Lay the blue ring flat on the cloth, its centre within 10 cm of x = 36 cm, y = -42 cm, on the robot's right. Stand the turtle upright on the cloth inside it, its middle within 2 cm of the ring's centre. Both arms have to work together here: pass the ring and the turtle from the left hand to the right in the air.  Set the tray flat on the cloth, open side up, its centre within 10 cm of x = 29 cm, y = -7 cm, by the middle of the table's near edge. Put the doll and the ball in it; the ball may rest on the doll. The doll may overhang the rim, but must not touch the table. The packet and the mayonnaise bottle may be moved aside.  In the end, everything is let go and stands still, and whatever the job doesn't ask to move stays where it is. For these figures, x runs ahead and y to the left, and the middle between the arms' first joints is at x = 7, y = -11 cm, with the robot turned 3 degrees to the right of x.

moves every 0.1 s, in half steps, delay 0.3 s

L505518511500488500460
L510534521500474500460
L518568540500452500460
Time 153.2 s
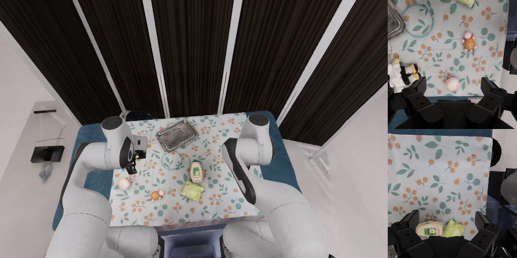C556 R554734356499600496505496400085e560647240 L431730353500600501507501400085e436647234

L524598555498434500460
L529626565496420500469
L531640574494412497478
L532646578494406497488
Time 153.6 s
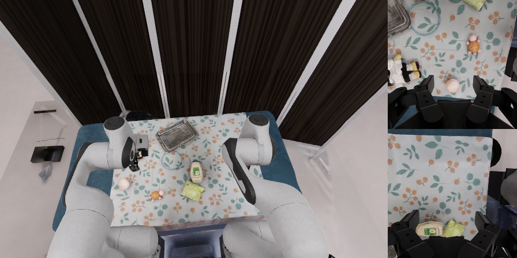C556 R554734356499600496505496400085e560647240 L432735357500600503524503403052e437645239

L532646580494404495500
L534644582494404495500
L535640584494404495500
L537638590494402495500
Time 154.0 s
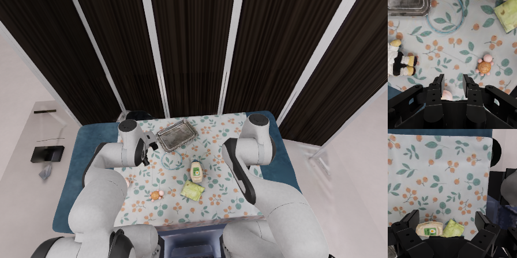C556 R554734356499600496505496400085e560647240 L437753367499600503563503423030e439640257

L537640592496404496500
L533638592496408498500
L531636588496412498500
L526618575496424498500
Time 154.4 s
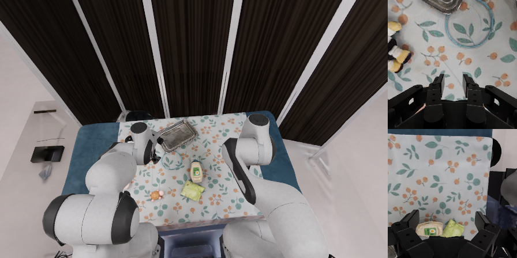C556 R554734356499600496505496400085e560647240 L442771377499600502592502461030e437640281

L523600565496438498500
L515568546498460498500
L509542531498478500500
L504522519500488500500
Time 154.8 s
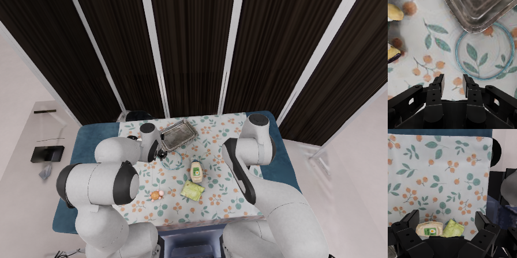C556 R554734356499600496505496400085e560647240 L446788387500600501600500500030e433645301

L501512512500494502500
L499508508
L500510504
L502510502
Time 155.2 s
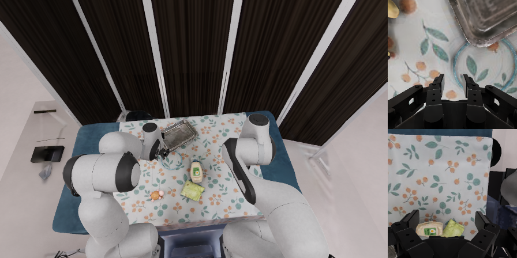C556 R554734356499600496505496400085e560647240 L447792390501600500600499509030e432648308

L502510502
L502508502
L500504502
hold
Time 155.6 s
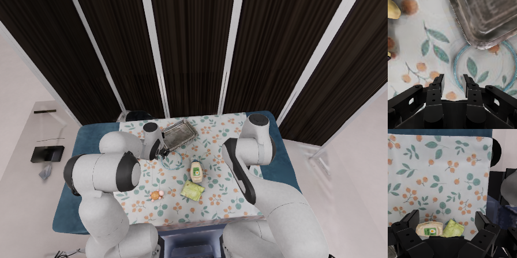C556 R554734356499600496505496400085e560647240 L447792390500600500600500510030e432649309

hold
hold
hold
hold
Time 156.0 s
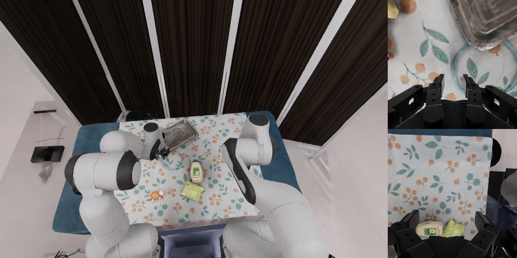C556 R554734356499600496505496400085e560647240 L447793391500600500600500510030e432649310

hold
L500504498
L500510500
L500516500
L500522498
L502524498
L502524498
L502522500
L502522502
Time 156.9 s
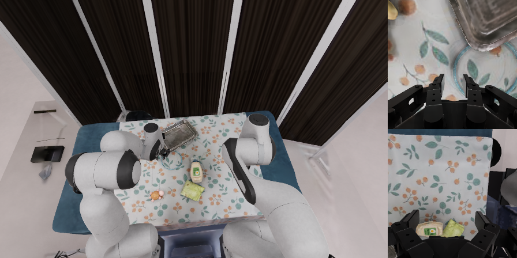C556 R554734356499600496505496400085e560647240 L447795391500600500600500509030e432650311

L502520502
L502522504
L502522504
L502522504
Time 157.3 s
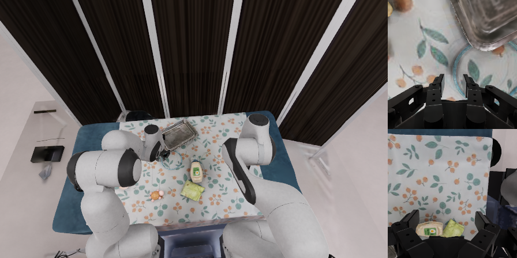C556 R554734356499600496505496400085e560647240 L447798391500600500600500509030e432651313

L502520504
L502518504
L502516504
L502516504
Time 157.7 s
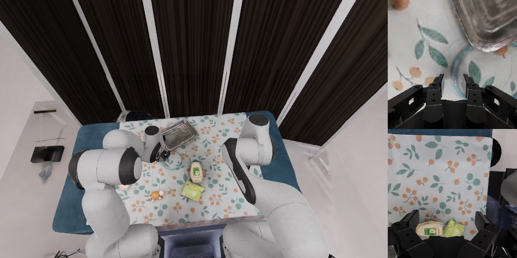C556 R554734356499600496505496400085e560647240 L447800391500600500600500509030e432653315

L502514504
L502514504
L502514504
L500500500
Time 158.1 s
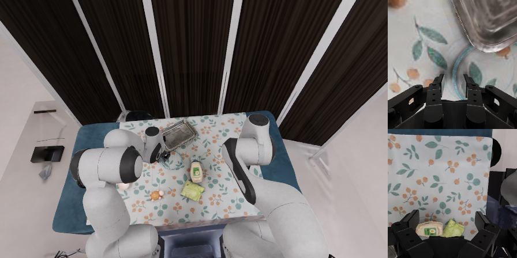C556 R554734356499600496505496400085e560647240 L447802391500600500600500510030e432653316

hold
L500498498
hold
R493510505502490502460 L500498498500500500470
R489520511504480504460 L500498498500500500470
R475538524507462509460 L502500498500500500474
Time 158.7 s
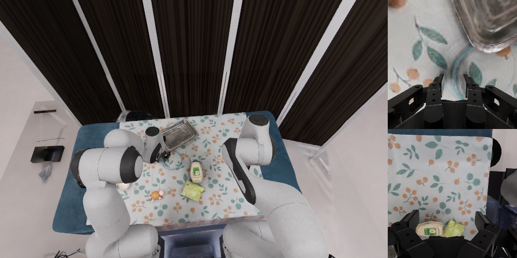C556 R554734356499600496505496400085e560647240 L447802391499600500600501510030e432653316

R467558531509448513460 L502500498500500500484
R458578538510436517467 L508498483500500500493
R451588541512428517477 L511496469500500500494
R449594543514422518487 L517494455500500500494
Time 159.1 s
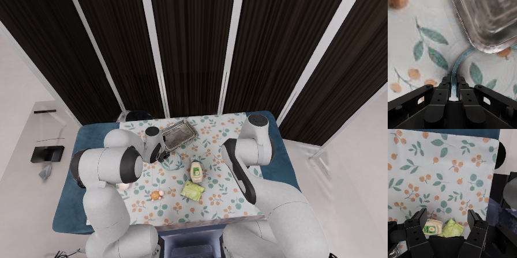C556 R552736358497600499519500402053e562646242 L447802391499600500600501510006e432653316

R447594543516420518500 L518492442
R447592545518420516500 L514460445
R449592545521420514500 L509430453
R453588543521426512500 L537398472498506500494
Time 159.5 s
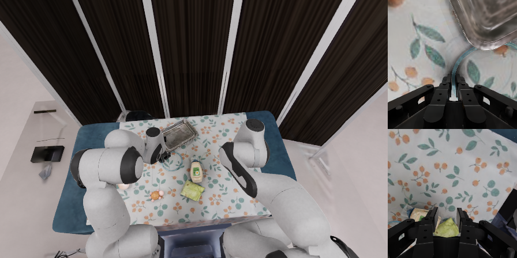C556 R546747365489599504553510416030e567643251 L449802389499600501600501509006e433652314

R456584540521430510500 L564374485498516500494
R464572532517442508500 L608386491498530502494
R473560527515452506500 L639408494498540502494
R484540518510470503500 L661434495496546502494
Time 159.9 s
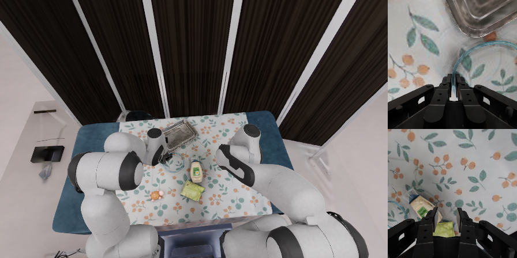C556 R537759372478597509582523447030e569640265 L456791386500600501600500505006e436648307

R493524511506482501500 L669452498494548499494
R497512508504492500500 L663462503494548499494
R499506508 L652466510494548501494
R499506508 L623476515492540501494
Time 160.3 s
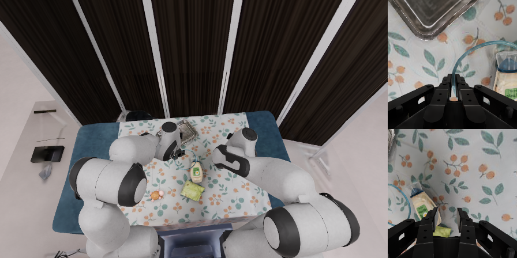C556 R535765374475596510588526461030e569639272 L477781386499600503599501487006e441645301

R497506506 L599484516492534503494
R498506504 L555494516492522503494
R500506502 L523502512494514503494
R500506502 L501504510494508501494
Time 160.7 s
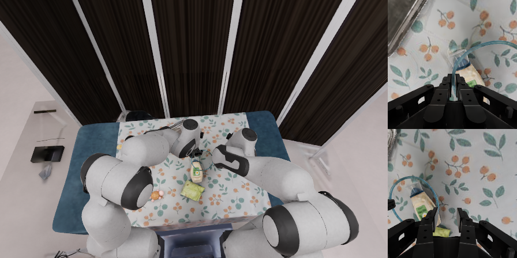C556 R535765374475596511588527462030e569639273 L500775386500600503594501467006e445647303

L493502505494506503494
L492500503496506504494
L490498503496506504494
L492498503
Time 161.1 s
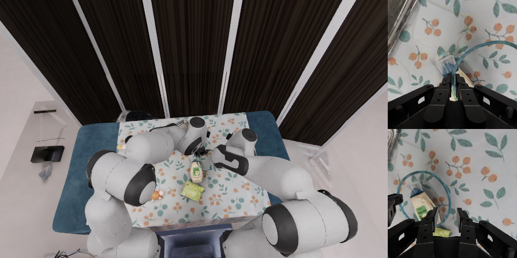C556 R535766375475596511589527463030e568639274 L504776387501600502593500463006e446648305

L494498503
hold
hold
L502502498
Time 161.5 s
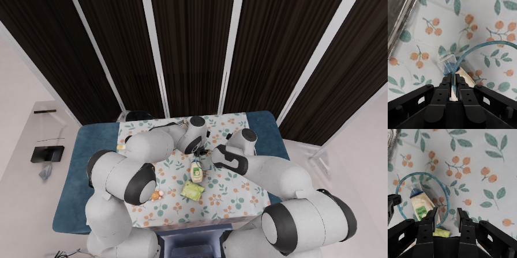C556 R535766375475596511589527463030e568639274 L503775388499600501592501461006e446648306

L504500496
L502500498
hold
hold
hold
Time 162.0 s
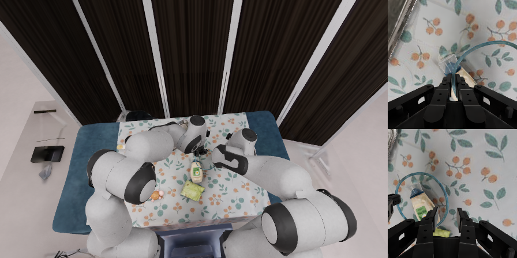C556 R535766375475596511589527463030e568639274 L503775388499600500592501461006e446649306

R494520497
R486542497
R484558498
R486568499
R492564499
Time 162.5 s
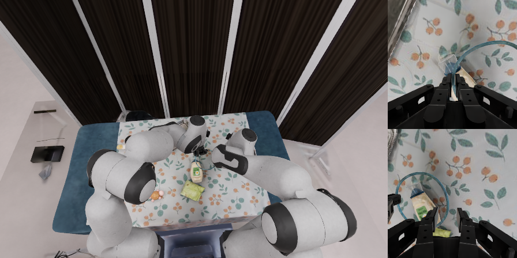C556 R534767375474596511588528462030e567639276 L502775388499600500592501461006e446649306

R496554500
R500534502
R502518504
R502506504
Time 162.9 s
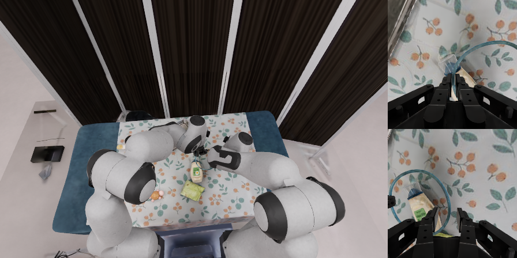C556 R531775375474596511588528462030e564639283 L503775388499600500592501461006e446649306

R501500506
R500498504
hold
hold
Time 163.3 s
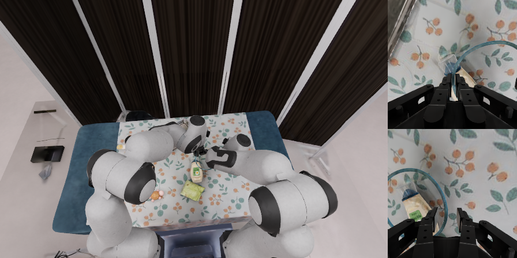C556 R531778375475596510588527462030e562639286 L503775388499600500592501461006e446649306

hold
R500500500500500500470
R500500498500500500470
R500500498500500500473
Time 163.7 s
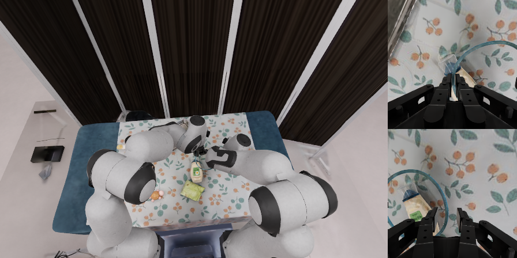C556 R531777375475596511589527463030e562639286 L503775388499600500592501461006e446649306

R500500498500500500482
R502500498500500500492
R502500498500500500494
R502500498498500500494
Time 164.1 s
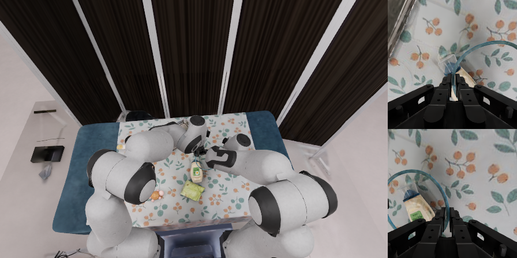C556 R531777375475596511589528463006e562639286 L503775388499600500592501461006e446649306

R502500498500500500494 L500500500500498500540
R500500500 L500500500500500500540
L498480498500500500540
L496460498500500500540
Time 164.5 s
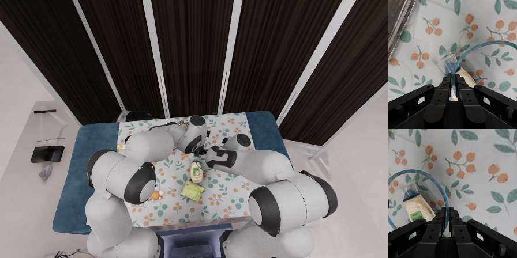C556 R531777375475596511589528463006e562639286 L503775388499600500592501461009e446649306

R521504490500494498494 L472456475498510500540
R540510480500488496494 L447454450496520500535
R578520464499478494494 L418478419494534499526
R608526447499470492494 L394504396494540499517
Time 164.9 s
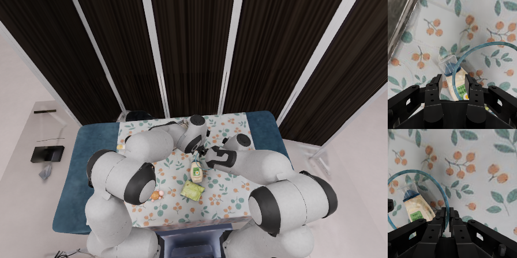C556 R531777375475596511589528463006e562639286 L502773389499600501592502461046e446647304

R634530434497464492494 L380524383494544499508
R641528424497460494494 L378532379496546498500
R641526418496456496494 L378534383498548496500
R637524418496454496494 L379532387498548496500
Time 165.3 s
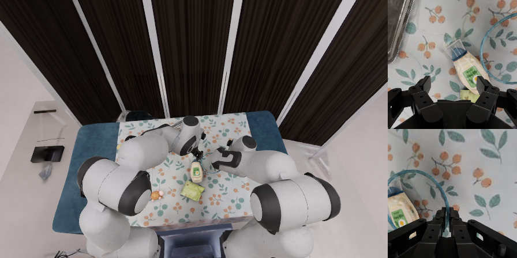C556 R545782371479597508594522474006e564640285 L490772379498600496584500446072e444644295

R631524421496454498494 L379530389500546496500
R626526425496456498494 L380530393501546494500
R590544443498466500494 L380530393501546494500
R556562460498476500494 L382530395501546494500
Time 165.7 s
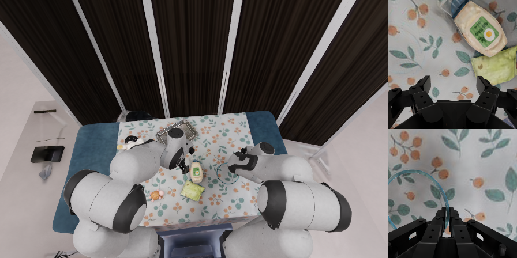C556 R569788360483598502598518495006e568640284 L473779363497600492569496428072e442641284

R525566476496486498494 L390528400503544494500
R509562489495490493494 L397528407503542492500
R506552497493494491494 L416522423503536492500
R510542505495496491494 L432516437505530492500
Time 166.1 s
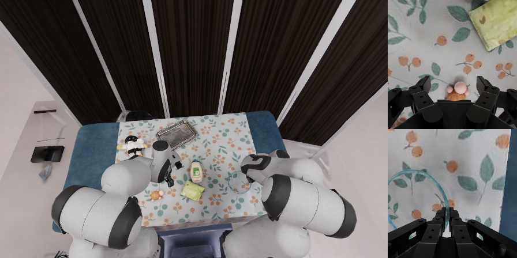C556 R580793353479598501598521508006e569641287 L456785348497599489552492415072e440639275

R509528509497496494494 L458506461505520494500
R507516509498496496494 L478500480506512497500
R503508508 L491496493506506497500
R499504508 L494496497506504497500
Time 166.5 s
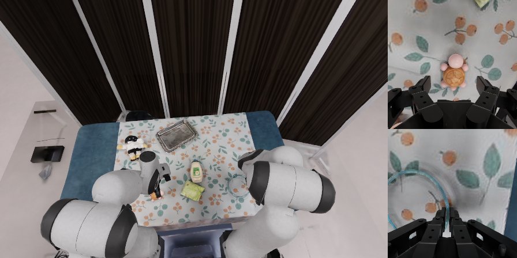C556 R581800352482598499598518509006e563642298 L445788338497599488538490408072e438639269

R497502508 L494498497506504497500
R497502506 L494498495504504496500
R497502506 L496498496
R498502504 L498498496
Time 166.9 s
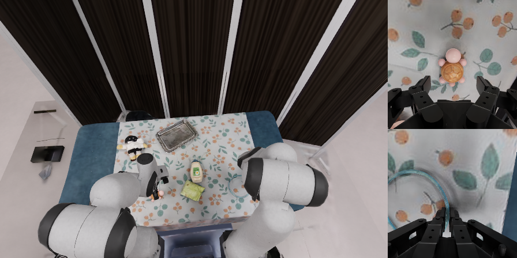C556 R581801352482598499598518510006e561643301 L445788337497599489536491407072e438639267

hold
hold
hold
hold
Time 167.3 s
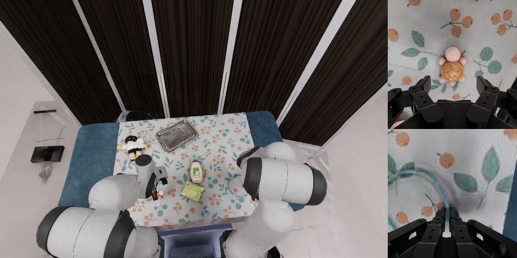C556 R581801353483599498598517511006e560643301 L444788337498600491535492407072e438639265

hold
hold
R500500498500500500540 L500514500
R500500500500500500540 L500526500
R504476500500502500540 L498544498
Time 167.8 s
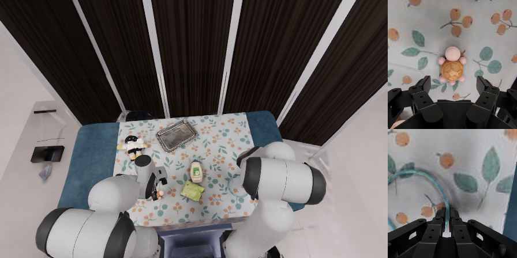C556 R581801353483599498598517511006e560643302 L444788337498600491535492407072e438639265

R508450501500502500531 L498560496
R489418511493522511522 L498566496
R458392518489546525513 L498566496
R427394527482566534500 L498556498
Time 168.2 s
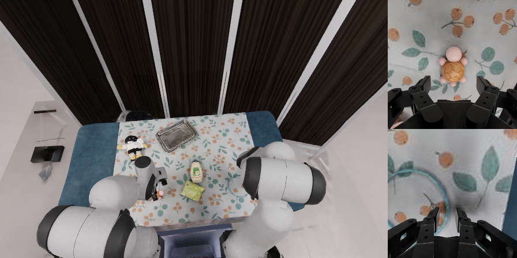C556 R583800353486599496598514512035e562642299 L444790337499600493535494407072e438639269

R414406531476576538500 L498548500
R406426530466578535500 L500540502
R404442530456580534500 L502534504
R406452530449578531500 L503526506
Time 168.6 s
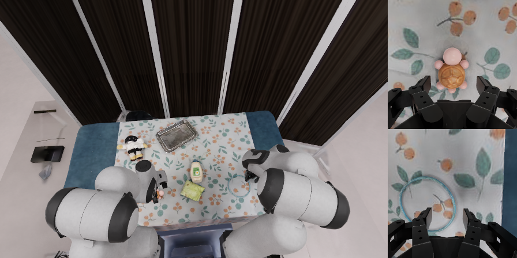C556 R577788356472596493595526484048e569640288 L443798335499600492534493406072e438639279

R410458533443576528500 L503520508
R416462533437572524500 L503514510
R418466532433568521500 L503512510
R422468532430564519500 L503510510
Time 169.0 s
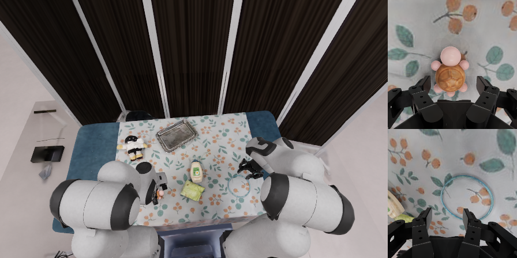C556 R563779360451586489574535443048e569640288 L443800334499600492534493406072e437640284

R424470530430560519500 L503510508
R439476526438548514500 L505510509
R452480521447538511500 L506508505
R472488513463522506500 L504506502
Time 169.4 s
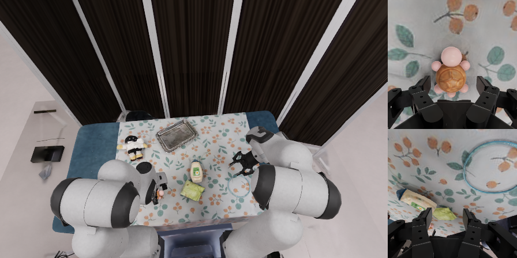C556 R551773365435574482545519413048e564642296 L443801335498600491535492406072e437640286

R485492507476512501500
R496494502486506501500
R498494500490504499500
R496492498492504499500
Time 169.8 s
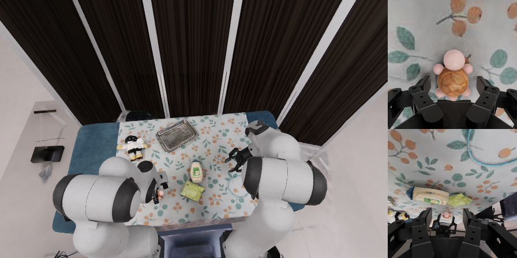C556 R545772368429567479532504405048e560643302 L444802336498599490535491407072e437641288

R496492498494504499500
R498492498
R498494498
R498494498
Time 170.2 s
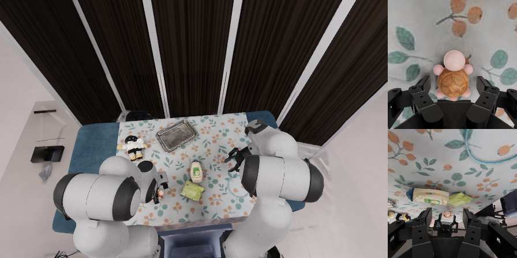C556 R545772368428566478530501405048e559644304 L444802336499599490535491407072e437641289

R500496496
R500496496
R502496496
R502496496
